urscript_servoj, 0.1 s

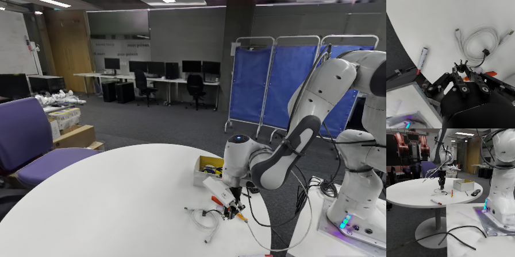R joints 61 18 -19 -136 12 153 140, 384 329 82, 0 0 -100, 95 -30 0, 29. Camera 147 882 681, 58 -73 -37, -77 -63 4
servoj([1.0674, 0.3169, -0.3339, -2.3739, 0.2029, 2.6687, 2.4414])
rq_move(170)

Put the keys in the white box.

servoj([0.9866, 0.2654, -0.3492, -2.3380, 0.1360, 2.5831, 2.2080])
rq_move(254)
